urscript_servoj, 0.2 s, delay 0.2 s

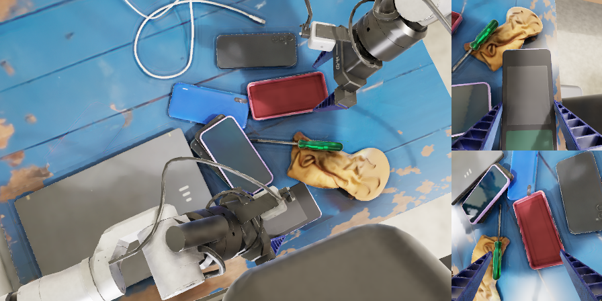R joints -36 -56 24 -75 -94 82 -140, 371 -247 91, -3 59 -81, 84 -42 -33, 102. L joints -42 43 -71 -125 48 50 87, 169 -70 78, -7 -66 -75, -99 -7 15, 75. Camera 180 19 997, 15 -6 -99, -38 -93 0
servoj([-0.6216, -0.9715, 0.4244, -1.3149, -1.6340, 1.4368, -2.4520]) # right
rq_move(4) # right
servoj([-0.7355, 0.7504, -1.2383, -2.1752, 0.8425, 0.8788, 1.5187]) # left
rq_move(70) # left

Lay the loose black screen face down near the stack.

servoj([-0.6643, -0.9541, 0.4979, -1.3827, -1.5057, 1.4047, -2.4291]) # right
rq_move(0) # right
servoj([-0.7235, 0.6486, -1.3228, -2.1613, 0.6476, 1.0078, 1.4788]) # left
rq_move(172) # left
